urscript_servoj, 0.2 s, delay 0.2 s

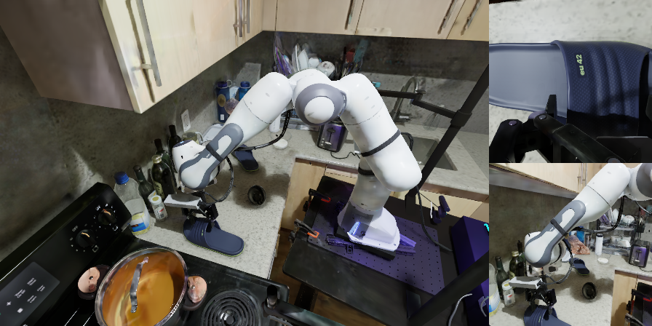R joints 23 39 1 -102 20 130 91, 533 301 49, -26 19 -95, 96 15 -24, 87. Camera 120 721 816, 37 -69 -62, -88 -47 0
servoj([0.4018, 0.6891, 0.0222, -1.7768, 0.3428, 2.2676, 1.5922])
rq_move(1)

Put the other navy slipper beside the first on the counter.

servoj([0.3904, 0.6471, 0.0151, -1.7697, 0.3292, 2.2144, 1.5922])
rq_move(0)
